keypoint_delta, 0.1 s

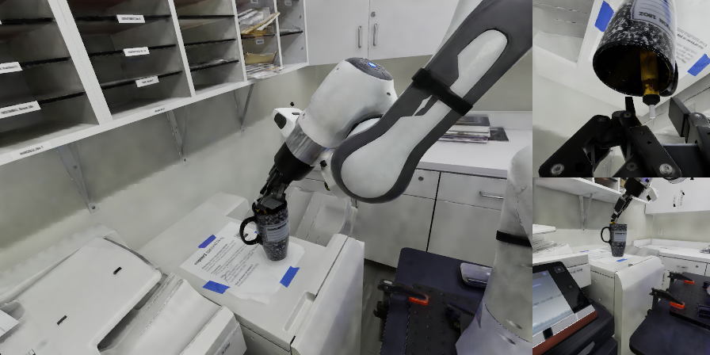R -46 319 519, -55 77 32, -21 24 -95, 40. Camera 513, -6 46 89, 99 13 0

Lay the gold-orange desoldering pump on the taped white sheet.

R482508503502501504500502495
